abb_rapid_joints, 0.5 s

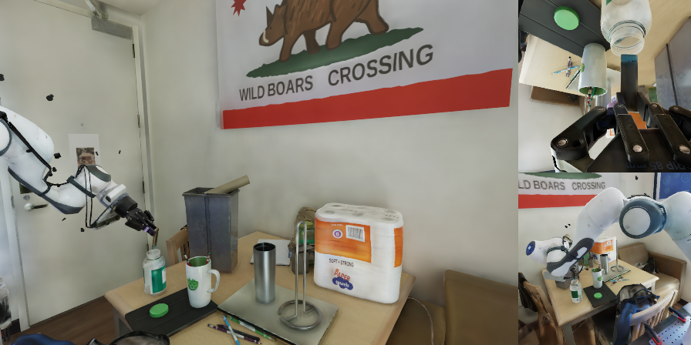R joints 47 40 -11 -83 -45 112 111, 659 302 247, 45 -60 -67, 80 60 0, 23. Camera 218 -619 569, 75 65 -11, 66 -75 -2
MoveAbsJ [47.0,39.8,-11.0,-82.7,-45.4,112.2,111.3], vmax, fine, tool0;
g_MoveTo 22.7;

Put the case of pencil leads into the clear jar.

MoveAbsJ [47.3,42.5,-10.9,-83.2,-45.7,114.0,113.8], vmax, fine, tool0;
g_MoveTo 0.2;
